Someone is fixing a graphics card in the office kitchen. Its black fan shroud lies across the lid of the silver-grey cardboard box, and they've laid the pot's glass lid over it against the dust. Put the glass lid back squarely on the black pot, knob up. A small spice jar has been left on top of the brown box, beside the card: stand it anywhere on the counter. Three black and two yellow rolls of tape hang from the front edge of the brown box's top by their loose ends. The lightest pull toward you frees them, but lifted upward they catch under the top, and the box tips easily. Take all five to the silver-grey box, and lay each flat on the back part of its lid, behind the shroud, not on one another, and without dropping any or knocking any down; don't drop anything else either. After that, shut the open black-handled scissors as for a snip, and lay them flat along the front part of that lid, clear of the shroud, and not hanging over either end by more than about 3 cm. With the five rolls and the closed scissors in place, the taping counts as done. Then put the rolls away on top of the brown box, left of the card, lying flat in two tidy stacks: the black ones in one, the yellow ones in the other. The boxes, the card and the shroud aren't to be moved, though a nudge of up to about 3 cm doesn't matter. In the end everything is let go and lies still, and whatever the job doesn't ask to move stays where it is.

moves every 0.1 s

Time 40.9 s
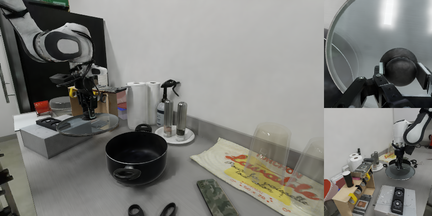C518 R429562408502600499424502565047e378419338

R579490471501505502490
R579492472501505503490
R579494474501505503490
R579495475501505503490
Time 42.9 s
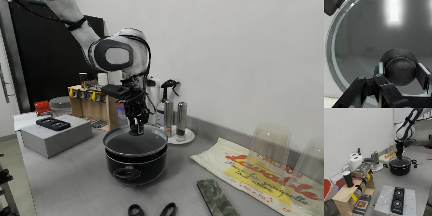C518 R479568389500600500432500573047e400433337

R498497497
R498499497
R498501498
R498501499
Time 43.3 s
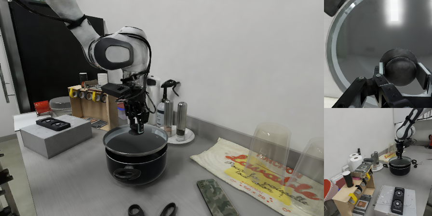C518 R479567388499600500432500573047e400432336

R497501499
R498501499
R498501499
hold
hold
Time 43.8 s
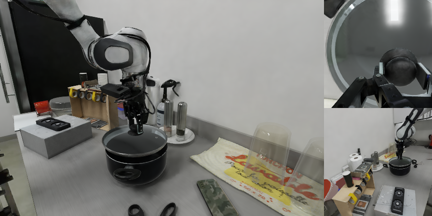C518 R479568388499600500432500573047e400432336

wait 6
R503505503
R505510505
R505513505
R506517505
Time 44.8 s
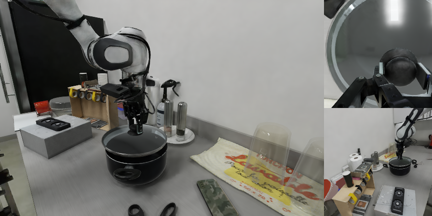C518 R479567388499600500432500573047e400432336

R506519505
R506520505
R506518505
R507516505
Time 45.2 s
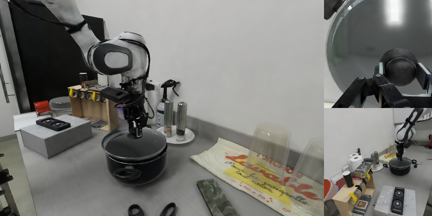C518 R478571388499600500432499573047e401434337

R507514505
R508513505
R508511504
R508510504
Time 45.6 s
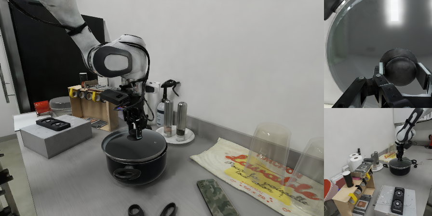C518 R478573388499600500432499573047e402434337

R508509504
R508508504
R509508504
R508507504
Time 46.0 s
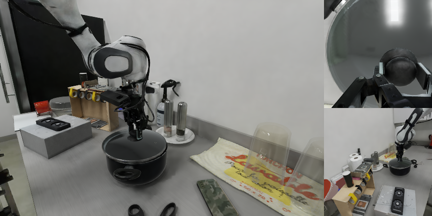C518 R478573388499600500432499573047e402435337

R507506503
R505504502
R502502501
hold
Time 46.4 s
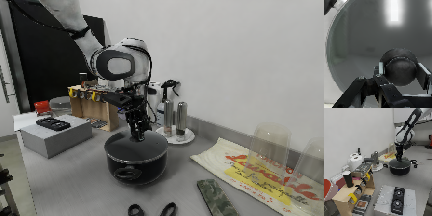C518 R480575389499600500432499573047e403437338

hold
hold
hold
hold
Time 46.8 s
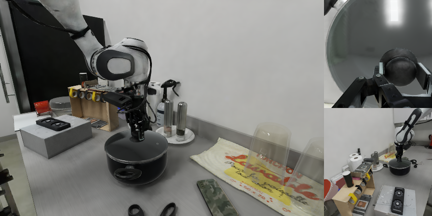C518 R480575389499600500432500573047e403437338

R500500500500500500521
R500500500500500500521
R500487500500500499521
R499475499500500499515
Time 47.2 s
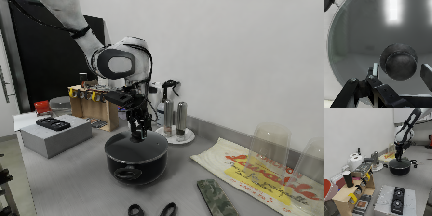C518 R482573390501600501432500573065e402436338

R488457504501499499506
R477441508502498498500
R455440522502497499500
R434446532502497500500
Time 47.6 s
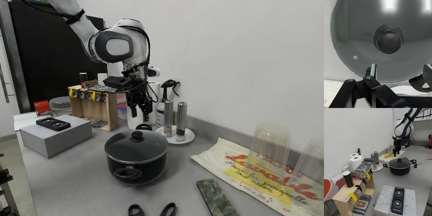C518 R480558398506600504431501572068e396430337

R421456539502497500500
R416463540502497500500
R418466538502497499500
R422466536502497499500
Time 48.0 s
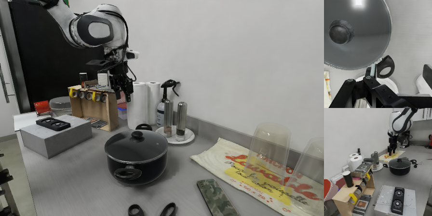C518 R460546416507599509428499569068e384421337

R426466535503497498500
R429466535503497497500
R431467535502497497500
R432467535502497496500
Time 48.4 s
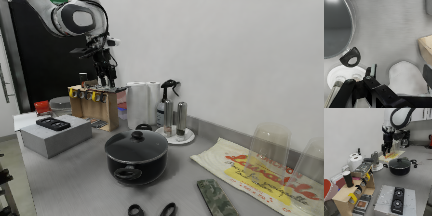C518 R439534433510598514426498567068e374417337

R433469535501497496500
R433471535501497497500
R434474536501497497500
R436476538500497497500
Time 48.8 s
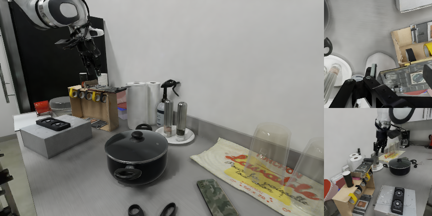C518 R421525447513597519424497565068e367415337

R437479541500497496500
R438482544500497496500
R439487547500498497505
R440493550500498497505
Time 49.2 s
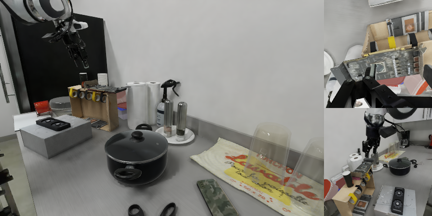C518 R400517463516596524422498562069e362414339

R444499550500498497505
R447503550500498497500
R455505545499498498500
R462506540499498498500
